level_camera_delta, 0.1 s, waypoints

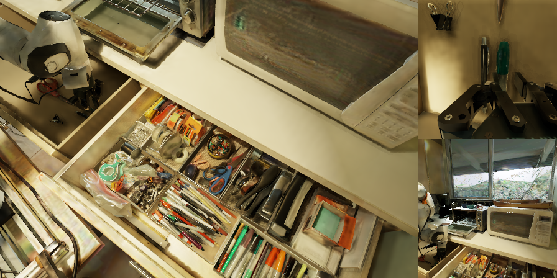R -441 706 492, -14 98 -15, 46 20 87, 32. Camera 757, 0 89 45, 100 0 0

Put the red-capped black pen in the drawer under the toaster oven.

R499437498500500500499
